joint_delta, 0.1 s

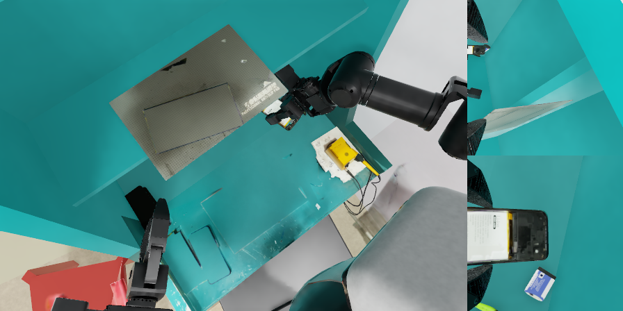R joints -50 -34 63 -77 -72 53 -18, 538 -162 92, 38 18 -91, 43 -90 1, 72. L joints 57 29 51 -154 133 27 23, 337 244 459, 86 -42 -30, 10 -43 90, 92. Camera 209 151 1083, 24 -12 -96, -43 -90 0

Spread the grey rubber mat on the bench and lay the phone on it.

R500500500500500500500480 L498511535492573505512500
